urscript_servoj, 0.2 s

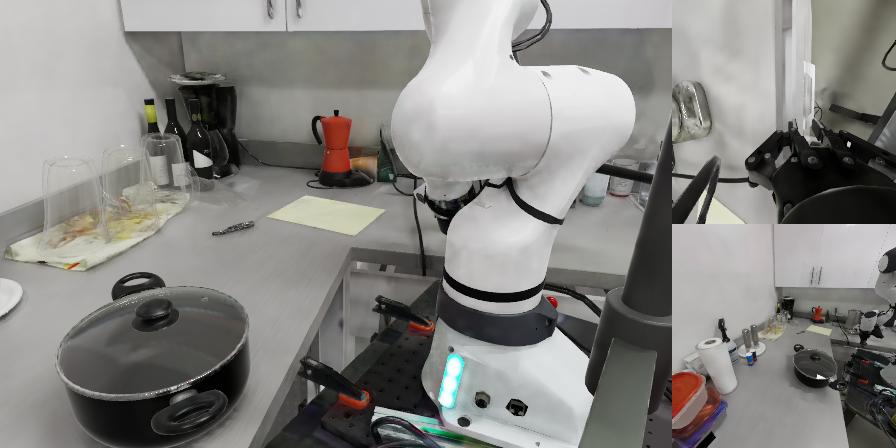R joints -38 33 -29 -134 -127 177 48, 157 -416 17, -14 -39 -91, -33 88 -33, 32. Camera -123 498 491, 52 -76 -38, -82 -57 0
servoj([-0.6676, 0.5690, -0.5131, -2.3400, -2.2195, 3.0962, 0.8419])
rq_move(163)

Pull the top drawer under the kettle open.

servoj([-0.4247, 0.5909, -0.6353, -2.3358, -1.9868, 3.1978, 0.7453])
rq_move(143)
